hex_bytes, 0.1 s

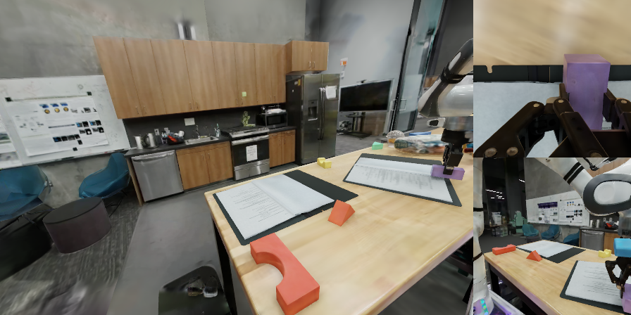R 801 319 591, -1 100 0, -70 -1 -71, 31. Camera 369, -3 30 95, 100 10 0

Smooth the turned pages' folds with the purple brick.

7FD7FB82B800800800FF8
